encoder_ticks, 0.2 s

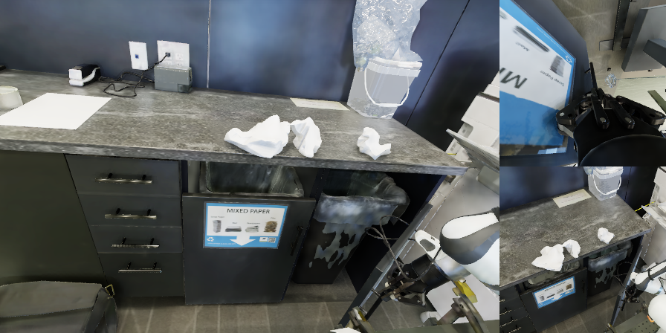R joints -71 64 26 -132 -26 170 -111, 354 -106 -286, 4 47 -88, -99 12 2, 13. Camera 11 394 344, 83 -14 -54, -9 -99 12
1243,2773,2347,550,1756,3981,783,13

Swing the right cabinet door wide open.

1201,2760,2336,544,1729,3945,721,0
